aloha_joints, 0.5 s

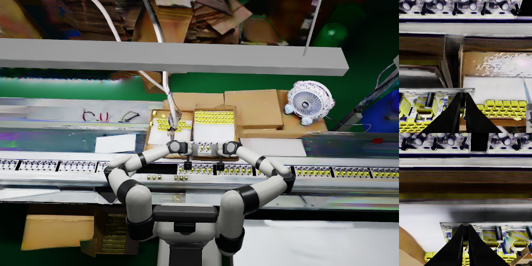R joints -52 51 -72 -101 -71 -28 -45, 445 -154 59, 34 1 -94, -1 100 1, 5. L joints -43 33 -65 -102 -70 -24 -67, 444 21 60, 35 1 -94, -1 100 1, 5. Camera -111 -29 1288, 48 -1 -88, 2 -100 2
[-0.746, 0.570, -1.131, -1.788, -1.229, -0.425, -1.173, 0.06, -0.907, 0.889, -1.256, -1.755, -1.239, -0.484, -0.787, 0.06]

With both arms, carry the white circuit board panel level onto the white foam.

[-0.779, 0.166, -0.994, -1.275, -1.330, -0.595, -1.098, 0.00, -0.890, 0.701, -1.072, -1.330, -1.412, -0.698, -0.555, 0.00]
